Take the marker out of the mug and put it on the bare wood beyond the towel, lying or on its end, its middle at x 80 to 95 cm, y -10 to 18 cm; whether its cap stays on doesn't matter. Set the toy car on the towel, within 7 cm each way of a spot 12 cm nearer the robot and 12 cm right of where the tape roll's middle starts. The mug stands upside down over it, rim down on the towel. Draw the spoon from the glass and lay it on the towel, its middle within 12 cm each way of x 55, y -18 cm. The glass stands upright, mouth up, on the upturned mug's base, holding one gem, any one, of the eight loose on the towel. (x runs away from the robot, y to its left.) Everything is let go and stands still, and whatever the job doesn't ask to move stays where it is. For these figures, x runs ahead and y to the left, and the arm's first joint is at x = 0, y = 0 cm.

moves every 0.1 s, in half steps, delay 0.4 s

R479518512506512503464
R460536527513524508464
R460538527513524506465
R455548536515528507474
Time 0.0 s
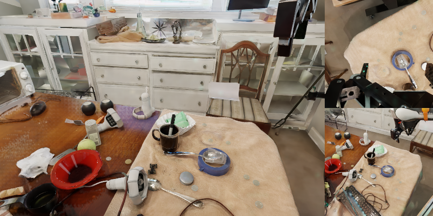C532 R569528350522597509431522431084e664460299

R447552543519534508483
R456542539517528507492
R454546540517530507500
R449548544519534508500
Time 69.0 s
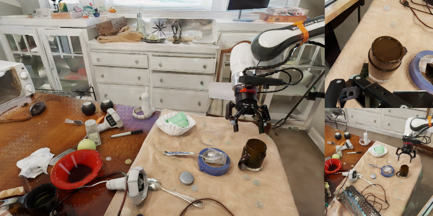C532 R573602373497567426401486492085e679511383

R477458506534452512500
R475462505534452512500
R468466506534452512500e451440479
R462470507534452512500e447440476
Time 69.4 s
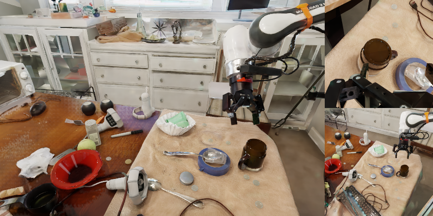C532 R568594373505577437407480468085e674504382

R456474508536454513500
R448478509538454513500
R443482510538454515500
R439486509536454515500
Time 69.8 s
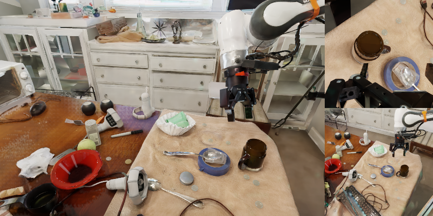C532 R562590372510586450419478446085e669500381

R435492510536454515500
R431496510536456515500
R425506509536456517500
R421512508536456517500
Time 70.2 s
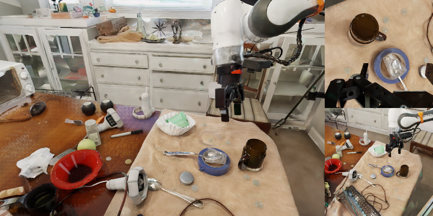C532 R554588371511593466435481427085e662496380

R423532508532460514500
R429546511528466511500
R437552513525472509500e431482487
R452536516519480506500e446482484
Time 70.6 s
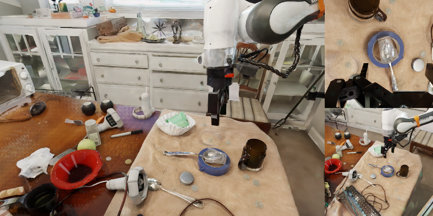C532 R542589370506598482454487412085e655495380

R461528521516486503500
R469520527516492503500
R471520527514494503500
R473518526512496502500
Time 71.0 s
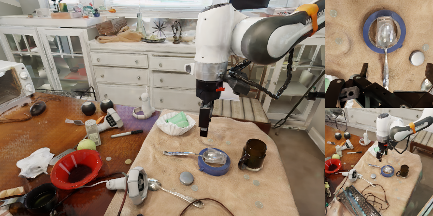C532 R533598368502600492469493405085e647496381

R474514522510496500500
R474510520510496500500
R474508520510496500500
R474506518510498502500
